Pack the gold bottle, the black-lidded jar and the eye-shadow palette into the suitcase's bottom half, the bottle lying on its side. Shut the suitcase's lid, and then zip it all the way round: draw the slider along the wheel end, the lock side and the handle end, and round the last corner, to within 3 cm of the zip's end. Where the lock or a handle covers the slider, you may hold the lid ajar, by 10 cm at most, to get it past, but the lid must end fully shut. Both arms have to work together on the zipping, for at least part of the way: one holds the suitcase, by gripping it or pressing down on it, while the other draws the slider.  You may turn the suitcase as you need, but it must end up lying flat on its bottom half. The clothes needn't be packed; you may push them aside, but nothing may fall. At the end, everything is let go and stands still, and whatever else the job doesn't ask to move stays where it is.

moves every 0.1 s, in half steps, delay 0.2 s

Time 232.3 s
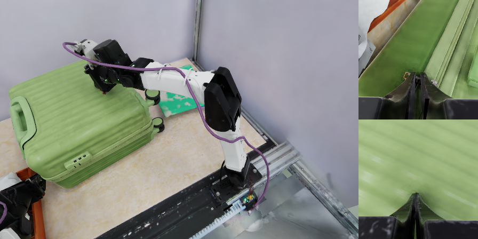C553 R424621383419541542546500589000 L379663316462546580479411541006

R504532498497500489500 L475456536516512509500
R504532498497500489500 L471450539517512510500
R504532498496500491500 L465446542519510511500
R504532498496500491500 L464442544523510513500
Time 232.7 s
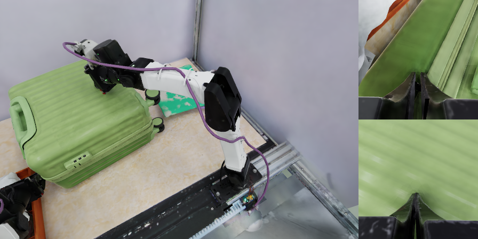C553 R424621383419541542546500589000 L378665318466548581479412543006

R505532496496500491500 L463438545524510514500
R504532498496500491500 L462434547525512517500
R504532498496500491500 L462432547525512517500
R504532498496500491500 L462432547527512518500
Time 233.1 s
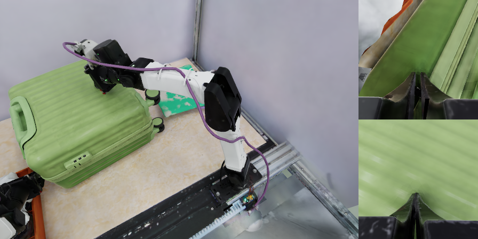C553 R424621383419541542546500589000 L376666320469548582479412544006

R505532496496500491500 L464434546528512516500
R504532498496500491500 L460436546528512516500
R504532498496500491500 L458436545526510515500
R504532498496500491500 L455432546526510515500
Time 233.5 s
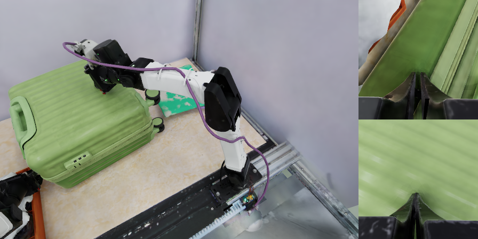C553 R424621383419541542546500589000 L374666323473547584481412543006

R504532498497500489500 L454430545525506517500
R504532498497500489500 L456424542525504517500
R504532498496500491500 L455420539527502518500
R505532496496500491500 L458420534525500517500
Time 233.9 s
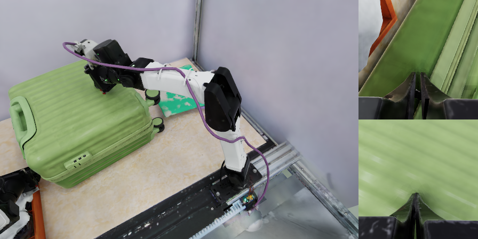C553 R424621383419541542546500589000 L372666326476545586483411542006

R505532496496500491500 L462420531525500517500
R505532496496500491500 L463422529525500517500
R505532496496500491500 L464422528525500517500
R504532498496500491500 L464422528525500517500
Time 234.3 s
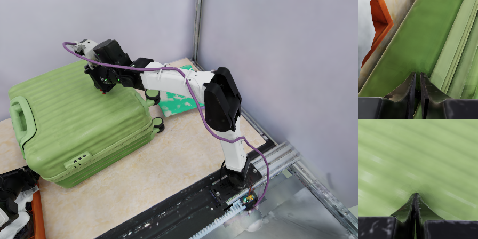C553 R424621383419541542546500589000 L371666327477545586484411542006

R505532496496500491500 L464422528525500517500
R504532498496500491500 L466424527525500517500
R504532498496500491500 L481434526523504516500
R505532496496500491500 L507478508509504505500
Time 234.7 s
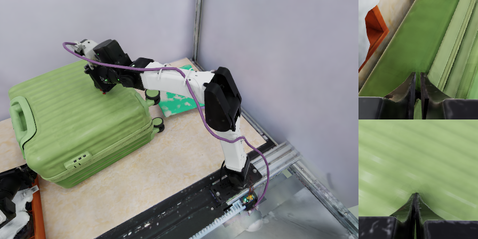C553 R424621383419541542546500589000 L367661329474541587485409538006

R504532498496500491500 L520526489494502494500
R504532498497500489500 L521536487491502492500
R504532498496500491500 L518534485491502492500
R504532498496500491500 L513526489492500493500
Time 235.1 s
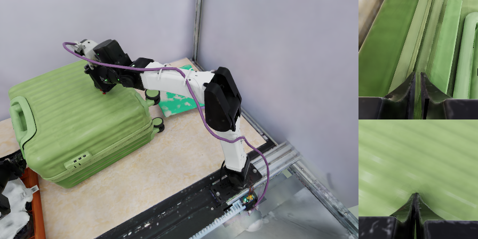C553 R424621383419541542546500589000 L363652332472529591493404528006

R505532496496498491500 L506518494493500496500
R504532498496500491500 L503512495495500497500
R504530498496500491500 L500510496
R504530498496500491500 L499506497
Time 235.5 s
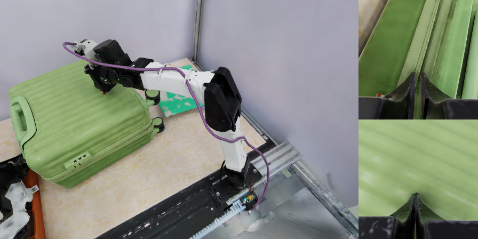C553 R424621383419541542546500589000 L365655331473532591491405530006

R504530498496500491500
R504530498496500491500
R504530498496500491500
R504530498496500491500
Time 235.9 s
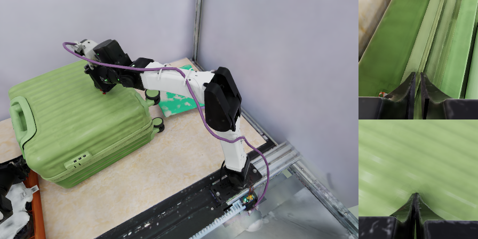C553 R424621383419541542546500589000 L366656331474533591490406532006

R504530498496500491500
R504530498496500491500 L501498487499496502500
R504530498496500491500 L503498474497492501500
R504530498496500491500 L514500455496486500500
R504530498496500491500 L518502444492480498500
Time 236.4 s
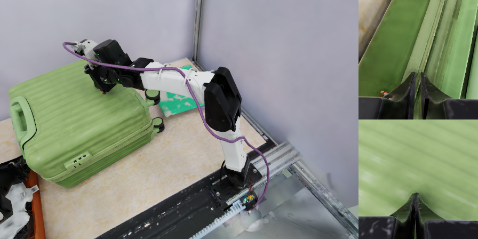C553 R424621383419541542546500589000 L366656330474533591490406532006

R504530498496500491500 L523508439490476497500
R504530498496500491500 L526514441490474494500
R504530498496500491500 L526520458492476493500
R504530498496500491500 L526522471493476492500
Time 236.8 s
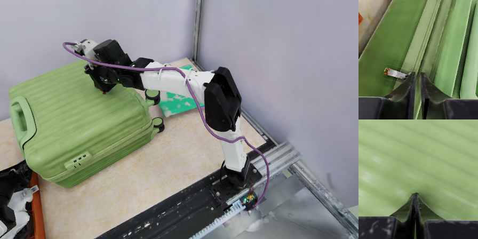C553 R424621383419541542546500589000 L371654322468534588490406532006

R504530498496500491500 L523520492496484491500
R504530498496500491500 L517516503496488491500
R504530498496498491500 L507512508498490492500
R504530498496498491500 L507512511497490494500
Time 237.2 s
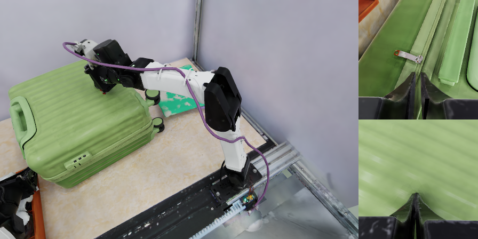C553 R424621383419541542546500589000 L376654318462536585488407534006

R504530498496500491500 L507510511498492495500
R504530498496500491500 L507510508498492495500
R504530498496500491500 L508510507499496493500
R504530498496500491500 L509508505499498493500
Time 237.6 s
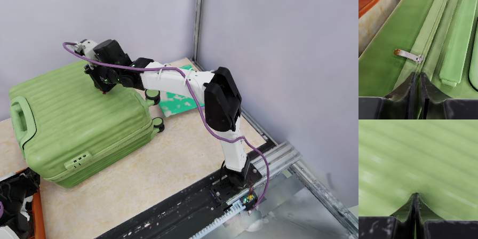C553 R424621383419541542546500589000 L377655319458537583486407534006

R504530498496500491500 L510508506501500494500
R504530498496500491500 L510508506501502494500
R504530498496500491500 L510508506501502494500
R504530498496500491500 L510508506
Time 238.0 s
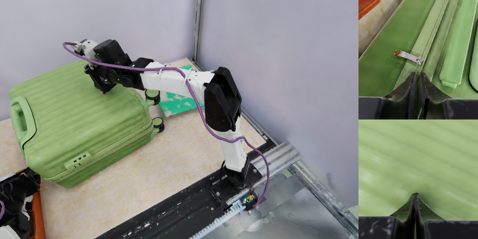C553 R424621383419541542546500589000 L377655319457537582485407534006

R504530498496500491500 L509506505
R504530498496500491500 L509506505
R504530498496500491500 L509506505
R504530498496500491500 L510504503
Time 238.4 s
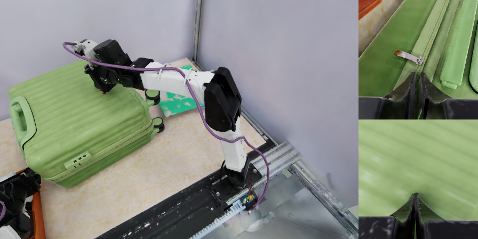C553 R424621383419541542546500589000 L377655319456537582484407533006

R504530498496500491500 L510504503
R504530498496500491500 L510502503
R504530498496500491500 L510502503
R504530498496500491500 L510500503
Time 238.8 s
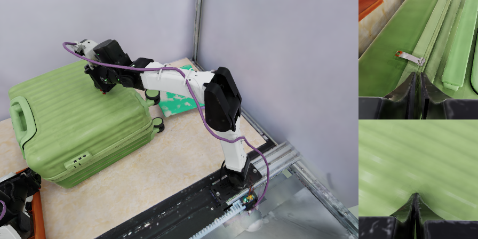C553 R424621383419541542546500589000 L376656319456537582483407533006

R504530498496500491500 L510500503
R504530498496500491500 L510500503
R504530498496500491500 L510500503
R504530498496500491500 L510500503
R504530498496500491500 L510500503
R504530498496498491500 L510500503
R505530496496498491500 L508500502
R504530498496500491500 L500502496
R504530498496500491500 L491506488
R504530498496500491500 L491504488
R504530498496500491500 L493504489
R504530498496500491500 L493506496497504501500
R504530498496500491500 L496510502497506501500
R504530498496500491500 L493510505497508501500
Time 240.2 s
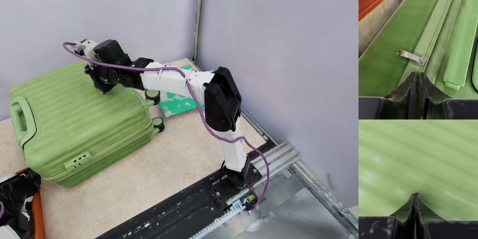C553 R424621383419541542546500589000 L377656319459538583483407533006

R504530498496500491500 L491506508497508501500
R504530498496500491500 L488502509497508501500
R504530498496500491500 L486502513497508501500
R504530498496498491500 L483500513497506501500
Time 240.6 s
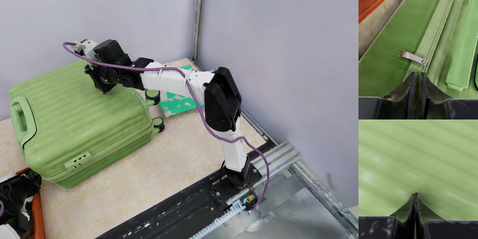C553 R425621383419541542546500589000 L377657320461538584483407534007

R502530497496498491500 L483500513497506501500
R503530495496498491500 L480502514497506501500
R501530494496498491500 L479504516497506501500
R501530494496498491500 L476502518499506502500
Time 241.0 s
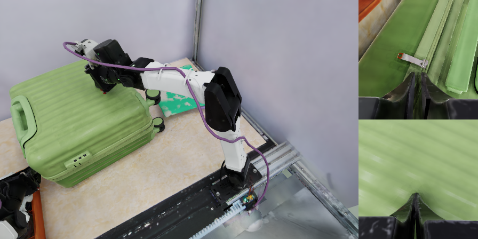C553 R425621383420542543547500588000 L376657321464538585484407534008

R499530493496496491500 L474500522501506503500
R498530492496496491500 L472500521501506503500
R498530492496496491500 L469498522501506503500
R497530489495496493500 L470502520501506503500
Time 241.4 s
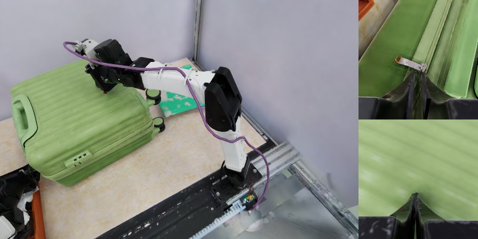C553 R425621384420542543548500588000 L375657324468537587486407534008

R497530489495494493500 L470504520501506503500
R495530488495494493500 L466508520
R495530485495494493500 L460514521497502501500
R493530484495494493500 L446512522496494502500
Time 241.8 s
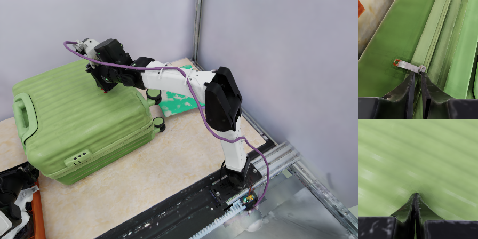C553 R426621384421542544549499587000 L373657327474535590487406532008

R491530483495492493500 L429510524495486504500
R490532481495492493500 L428506526494482506500
R490530481495492493500 L427502527494478506500
R489530480494492494500 L428500526493476508500
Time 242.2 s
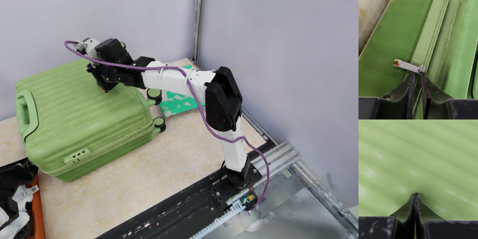C553 R426621385421542545549499587000 L372658331480533592488406531008

R489530480494492494500 L427496523495474509500
R489530480494492494500 L432492519495474509500
R489530480494490494500 L433488517497474510500
R489530480494490494500 L438488513497474510500
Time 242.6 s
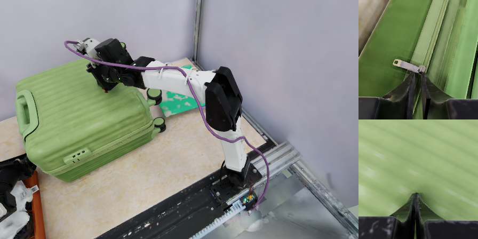C553 R427621385421542545549499587000 L369657335481533593488406531008

R489530480494490494500 L439488511499476511500
R489530480494490494500 L440488508499476511500
R489530480494490494500 L440488508499476511500
R489530480494490494500 L441488506499476511500
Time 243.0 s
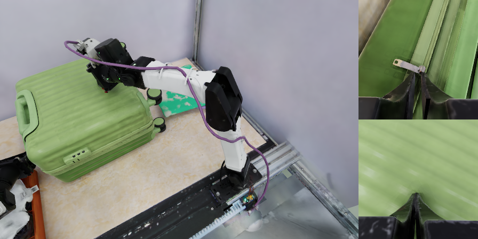C553 R427621385422542545550499587000 L368657336481534592488406532008

R489530480494490494500 L441488506499476511500
R489530480494490494500 L442490504499476511500
R489530480494490494500 L449490501499476511500
R489530480494490494500 L451490497500476512500
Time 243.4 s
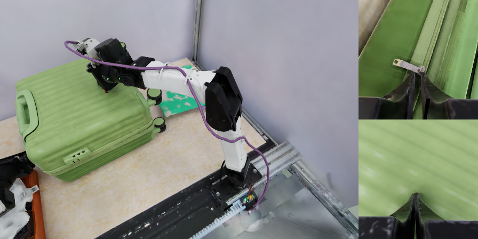C553 R427621385422542545550499587000 L368657337482534592488406532007

R489530480494490494500 L452490496500476512500
R489530480494490494500 L455490495500478512500
R489530480494490494500 L455490495500480509500
R489530480494490494500 L460492493500480509500
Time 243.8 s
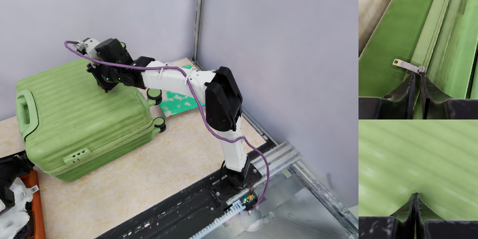C553 R427621385422542545550499587000 L367657338480534592488406532007

R489530480494490494500 L473496491500486504500
R489530480494490494500 L485496494501492503500
R489530480494490494500 L498498495
R489530480494490494500 L507500495
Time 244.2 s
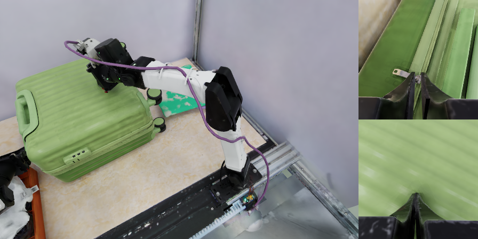C553 R427621385421542545549499587000 L361656338470533589490406532007

R489530480494490494500 L510502494500506496500
R489530480494490494500 L511502497500506496500
R489530480494490494500 L513502498500506496500
R489530480494490494500 L514502499499506497500
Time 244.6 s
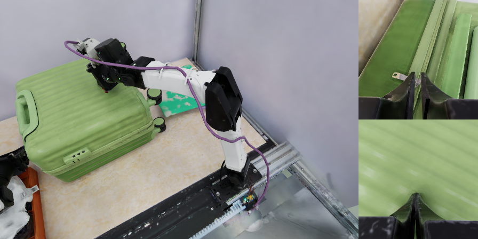C553 R427621385421542545549499587000 L360656337468533589490406531007

R489530480494490494500 L510502499
R489530480494490494500 L508504498
R489530480494490494500 L505504498
R489530480494492494500 L504504498
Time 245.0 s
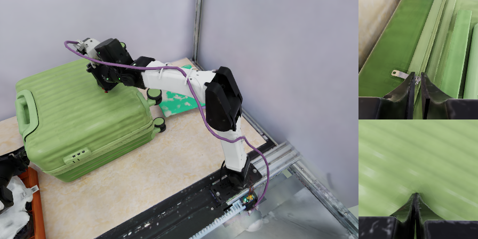C553 R427621385421542545549499587000 L361656338470532590490405531007

R489530480494490494500 L504504498
R489530480494490494500 L502504497
R489530480494490494500 L502504497
R489530480494490494500 L501504498
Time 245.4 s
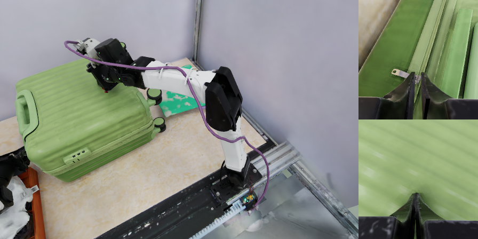C553 R427621385421542545549499587000 L362656337471533590490406531007

R489530480494490494500 L501504498
R489530480494492494500 L501504498
R489530480494490494500 L501504498
R489530480494490494500
R489530480494490494500
R489530480494490494500
R489530480494490494500
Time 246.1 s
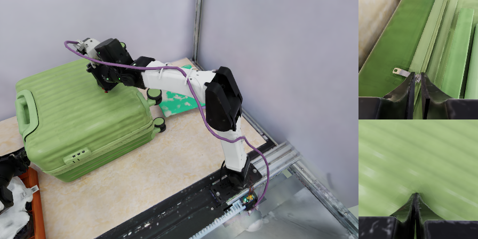C553 R427621385421542545549499587000 L362656337471533590489406532007

R489530480494490494500
R489520482494490494500 L488496498
R491510483494490494500 L476494493
R492492486494490494500 L456480509511512501510
R494474490494492494500 L438466529521526503510
R491466495498492496500 L430454559530540503519
R485456503501494503500 L435460574535550504512
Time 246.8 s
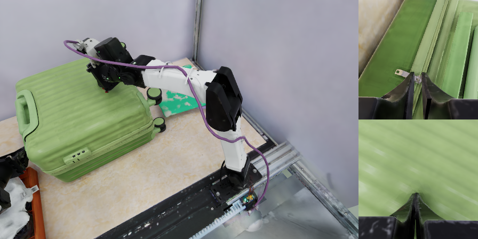C553 R428621384422545544548499587000 L358655336471532590489405531013

R481458505502496508500 L457464579535552504514
R476456509505496512500 L470462582533550503507
R474456513507496516500 L477466581531544502509
R472456514509496517500 L480468580527538501505
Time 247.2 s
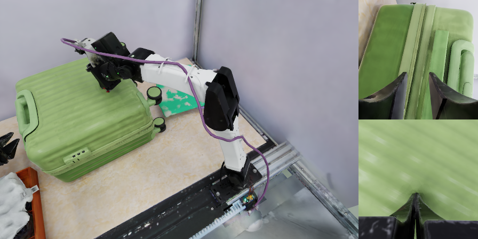C553 R430621382426554540547500588000 L347650347488519598496402518031

R471456515510498519500 L487478571521532500505
R471454515510498519500 L494488559515526497500
R471456515510498519500 L507498541509520496500
R472456514510498519500 L511504525506514497500
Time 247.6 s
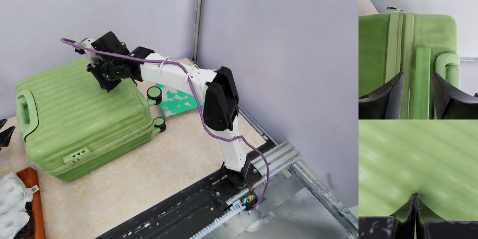C553 R430621382426555539547500588000 L340645357502506600500400506039

R476458514511498518500 L513510514503510495500
R479458513511500518500 L509510512502506497500
R481458512510500515500 L506512513502506497500
R484460512510502515500 L505512512502504497500
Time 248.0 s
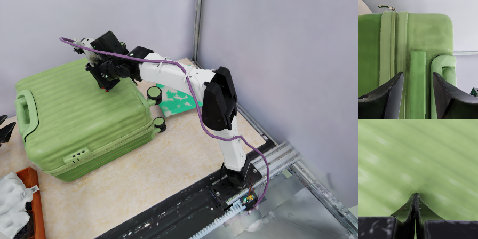C553 R428621382425554538546501589000 L341644360507503600500400503039

R489460512508502514500 L505512512
R492462509509502512500 L505508507
R496468507506502510500 L502498504
R500474504505502507500 L499492502
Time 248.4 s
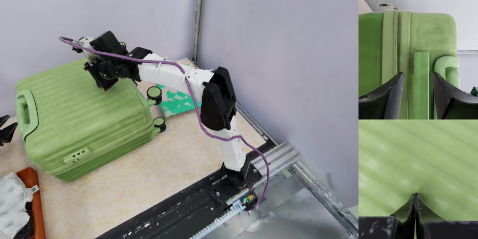C553 R427620383423551539545501589000 L341646361509502600498400502039

R503480502 L497494501
R504484500
R505488498
R506488497
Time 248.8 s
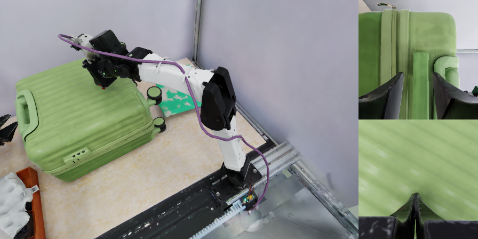C553 R425618384421547540545500589000 L341645362510501600499400502039

R506488497
R506490497
R506490497
R505492498
R505496498
R503504499
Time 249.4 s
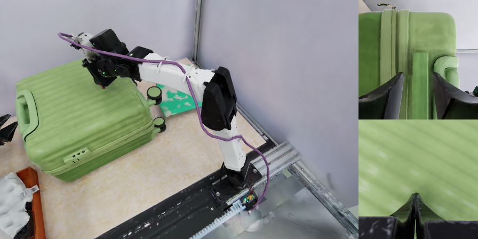C553 R426616383421546540545500589000 L341645362510501600499400501039

R502510501
R500510500
R500510500
R500510500
R500510500
R500510500
R500510500
R500508500 L502500508498500499496
R500508500 L505500515
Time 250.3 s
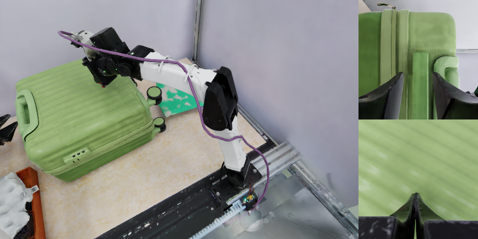C553 R426615383421546541546500589000 L341645362510501600499400501039

R500508500 L509500524498500499494
R500506500 L513498533
R498506499 L514496536
R498506499 L510500535
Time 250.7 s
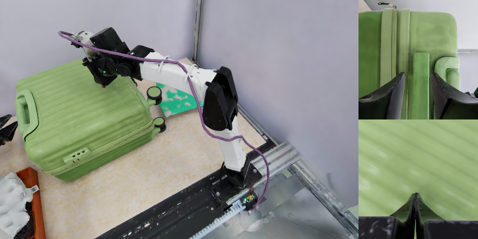C553 R426615383421546540546500589000 L342645363510502599498400502035

R500506500 L505506528
R500506500 L501510523
R500506500 L500510516
R500506500 L499508513
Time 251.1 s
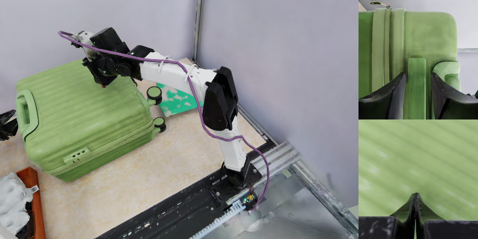C553 R426615383421546540546500589000 L344644367511501599499400501034

R500506500 L500504509499500502467
R500506500 L498504508499500502467
R500504500 L500504509499500502479
R497502501 L503522506495500497500
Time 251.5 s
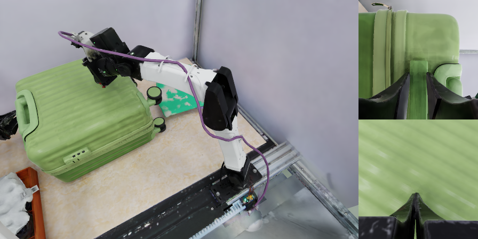C553 R426616383421546540546500589000 L344643368510501599499400501011

L504518505
L502510504
hold
L502496501
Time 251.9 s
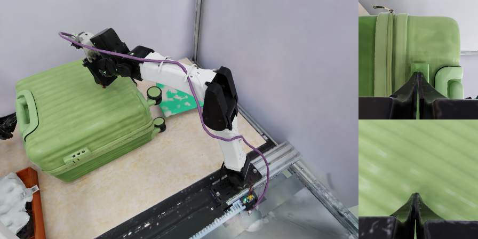C553 R426616383421547540546500589000 L344645369510502600499400502000

L503494499
L503494499
L502494501
L503494499
L503494499
L502494501
L502494501
L502494501
L502494501
L502494501
R500496500 L502496501
R500494500 L502496501
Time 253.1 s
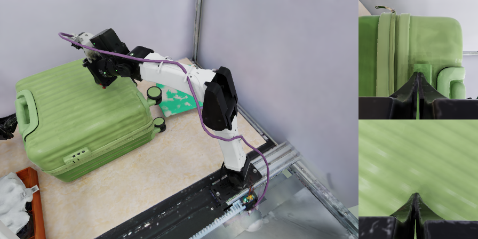C553 R426617383422547540546500589000 L344646369509503600499400503000

R500494500 L503496499
R500494500 L503496499
R500494500
R500494500
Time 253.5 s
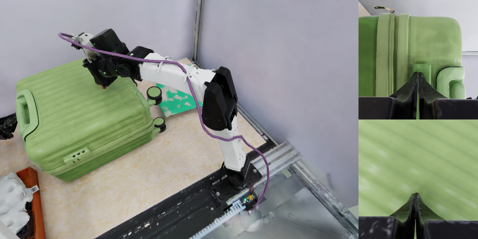C553 R426617383422547540546500589000 L344646369509502600499400502000

R500496500
hold
hold
hold
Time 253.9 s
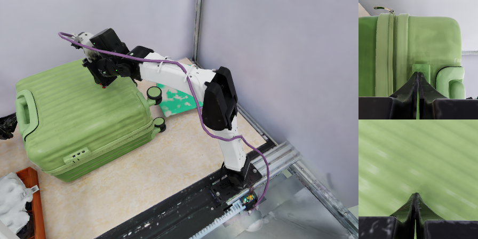C553 R426616383421547540546500589000 L344645369509502600500400502000

L499498497498500499514
L498496496499500497508
L494494494499500497511
L492494493
L494494494499502497526
L494494494499502497523
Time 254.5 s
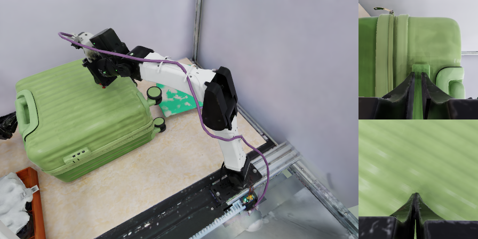C553 R426616383421547540546500589000 L343645369509502600500400502010

L494494494498502499517
L494494494
L490494494
L490494494
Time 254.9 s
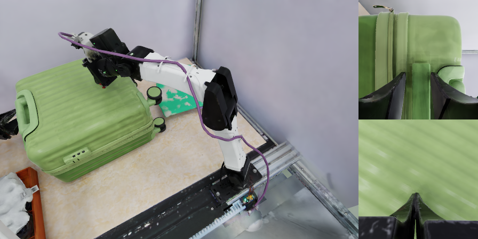C553 R426616383421547540546500589000 L344645369510502599500400502034

L489494496
L492492498
L497492501
L508492507
